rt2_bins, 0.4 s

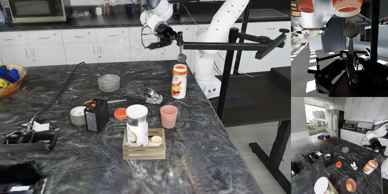R 222 190 285, -33 93 -15, -94 -32 6, 16. Camera 606 1318 685, -16 -85 -51, -98 19 -1

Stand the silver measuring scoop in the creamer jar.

0 128 128 128 127 128 128 254
